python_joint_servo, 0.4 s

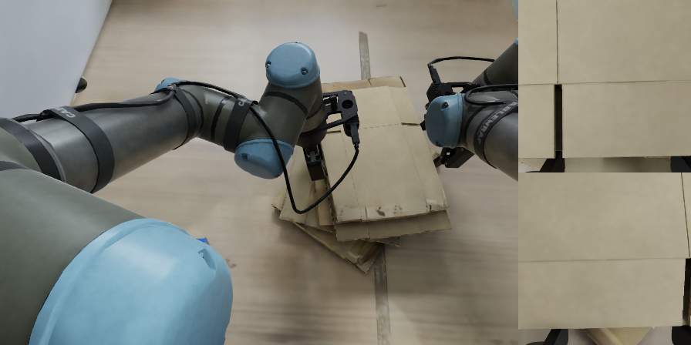R joints -78 -109 -111 -51 103 -91, 541 -265 70, -5 25 -97, 98 21 0, 87. L joints -106 -110 -113 -41 79 61, 490 -29 69, 5 -25 -97, -98 -21 1, 88. Camera 91 37 796, 43 6 -90, 12 -99 -1
right.servo_j([-1.367, -1.909, -1.929, -0.890, 1.804, -1.588])
right.gripper.move(0.087)
left.servo_j([-1.844, -1.916, -1.968, -0.709, 1.372, 1.064])
left.gripper.move(0.088)

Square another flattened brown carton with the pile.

right.servo_j([-1.360, -1.902, -1.943, -0.876, 1.808, -1.551])
right.gripper.move(0.088)
left.servo_j([-1.838, -1.920, -1.958, -0.709, 1.363, 1.100])
